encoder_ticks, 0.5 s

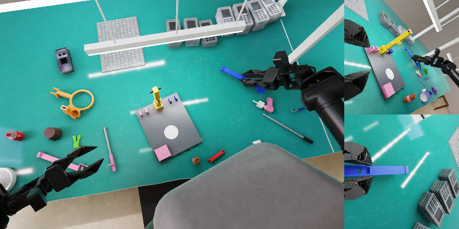R joints -10 -51 15 -81 -21 18 48, 496 -347 45, 48 54 -69, 75 -66 -1, 20. L joints -32 83 -90 -74 14 -74 -2, 275 299 152, 36 -89 -27, -85 -20 -48, 45. Camera 168 51 861, 27 -6 -96, -21 -98 0
1930,1470,2221,1121,1805,2258,2600,20,1687,2998,1024,1208,2208,1205,2026,45

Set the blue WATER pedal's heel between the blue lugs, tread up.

1991,1497,2203,1030,1654,2292,2535,0,1687,2998,1024,1208,2208,1205,2026,46
